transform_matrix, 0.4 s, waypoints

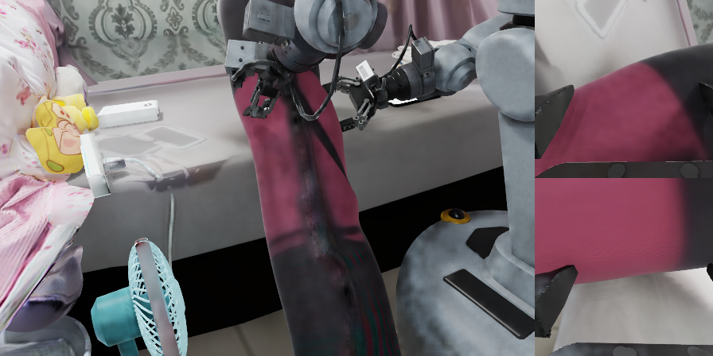R 238 348 60, 30 92 -25, 88 -16 44, 98. L 217 511 144, 85 9 -51, 50 -38 78, 98. Camera -463 773 353, 81 -35 -48, -42 -91 -6
right matrix: -0.369 0.881 0.296 0.238 0.347 -0.164 0.923 0.348 0.862 0.444 -0.245 0.060; gripper: 0.098
left matrix: 0.127 0.503 0.855 0.217 0.920 -0.382 0.088 0.511 0.371 0.775 -0.512 0.144; gripper: 0.098

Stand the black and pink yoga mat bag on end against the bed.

right matrix: -0.555 0.792 0.254 0.211 0.278 -0.112 0.954 0.364 0.784 0.600 -0.158 0.062
left matrix: 0.068 0.371 0.926 0.180 0.942 -0.331 0.063 0.515 0.330 0.868 -0.372 0.124
